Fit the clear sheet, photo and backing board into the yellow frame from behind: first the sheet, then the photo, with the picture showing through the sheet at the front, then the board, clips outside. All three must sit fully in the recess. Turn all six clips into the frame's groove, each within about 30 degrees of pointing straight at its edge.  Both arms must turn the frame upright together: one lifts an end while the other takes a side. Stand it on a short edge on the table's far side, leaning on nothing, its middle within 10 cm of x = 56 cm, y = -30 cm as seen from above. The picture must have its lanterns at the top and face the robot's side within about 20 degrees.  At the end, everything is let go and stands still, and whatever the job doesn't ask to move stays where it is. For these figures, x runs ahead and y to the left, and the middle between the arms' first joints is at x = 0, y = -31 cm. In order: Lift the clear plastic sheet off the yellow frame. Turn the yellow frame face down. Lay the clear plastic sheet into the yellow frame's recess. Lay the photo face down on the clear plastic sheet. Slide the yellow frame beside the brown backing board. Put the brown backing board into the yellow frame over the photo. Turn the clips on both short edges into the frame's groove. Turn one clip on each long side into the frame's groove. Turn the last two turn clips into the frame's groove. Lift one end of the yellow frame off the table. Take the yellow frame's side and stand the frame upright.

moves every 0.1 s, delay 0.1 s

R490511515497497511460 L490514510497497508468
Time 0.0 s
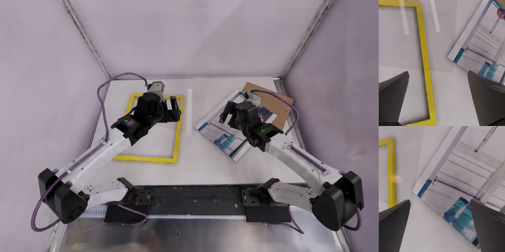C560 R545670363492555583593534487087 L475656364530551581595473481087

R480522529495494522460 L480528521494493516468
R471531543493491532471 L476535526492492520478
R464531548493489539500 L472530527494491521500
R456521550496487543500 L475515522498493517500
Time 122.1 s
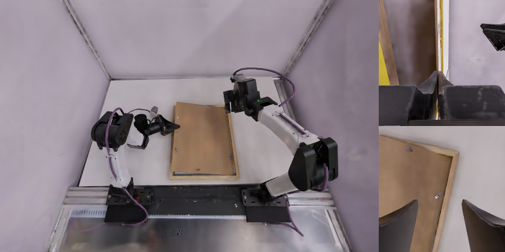C560 R549673382484568572598500522064 L481699370586518548520402501002

L502503498
L501502499
L501502499
L501502500
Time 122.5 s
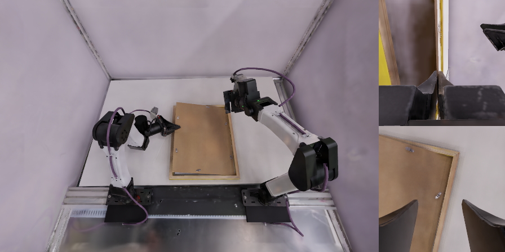C560 R549673382484568572598500522064 L481699370586517548519402501002

L501502500
hold
hold
hold
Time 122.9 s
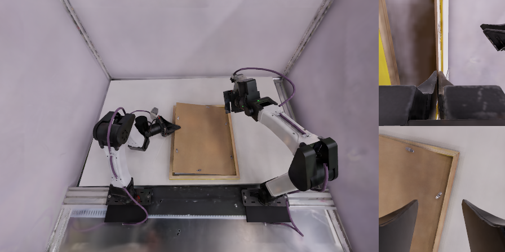C560 R549673382484568572598500522064 L481699369586517549519402501002

hold
hold
R500500500500500500522 L502493501501499504540
R500500500500499500522 L504484501501499506540
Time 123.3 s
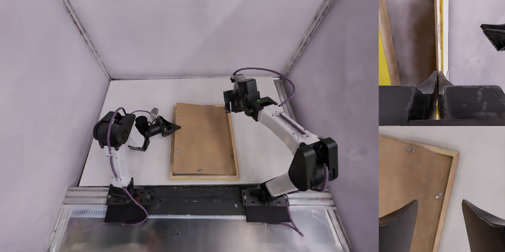C560 R549673382484568572598500522067 L481699370585517549519402500006

R500500500500500500516 L506481500500500512540
L506475499501502515516
L506484499500502521512
L505496500498502525505
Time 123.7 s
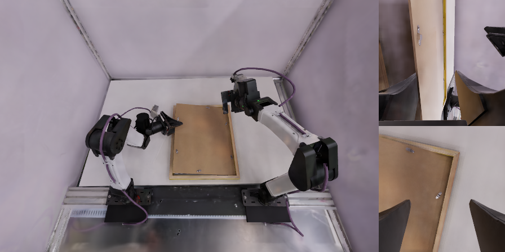C560 R549673382484568572598500522086 L483695370581525552530405499053

L503506499496501528500
L501509498496501529500
L500507496497501529500
L500503496498502528500
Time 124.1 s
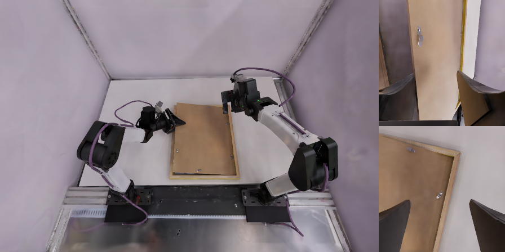C560 R549673382484568572598500522086 L485697371571547552554416501055

L500500497498502525500
L499497497499502523500
L499496497499502521500
L499494497499502519500
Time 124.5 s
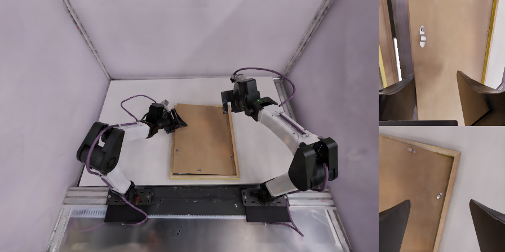C560 R549673382484568572598500522086 L485701371556565551575433502055

L499492498499501518500
L499492498499501517500
L497494498499501516500
L495496498499501515500
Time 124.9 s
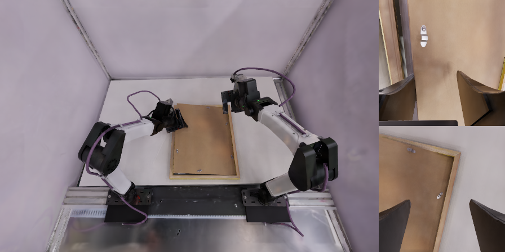C560 R549673382484568572598500522086 L485701370543574552586449502055

L491497498498501511500
L489496498497501506500
L487493498497501503500
L486489500
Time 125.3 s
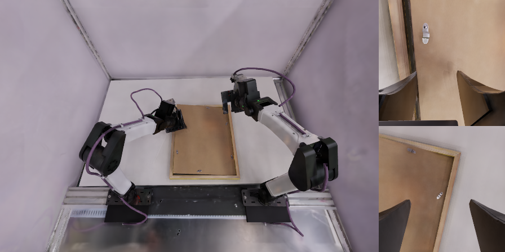C560 R549673382484568572598500522086 L483702370534579551591459501055

L484480495
L482472490499501497500
L481464484500502497500
L480463478499502497500
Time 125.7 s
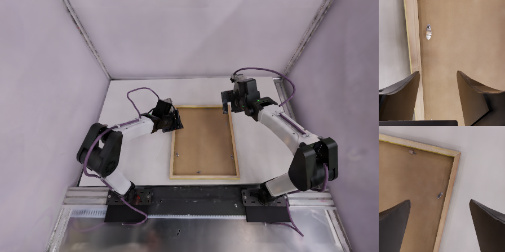C560 R549673382484568572598500522086 L479700370532579552592462502055

L493478463497515502500
L507493450496528507500
L519504440496539512500
L526507434497545514500
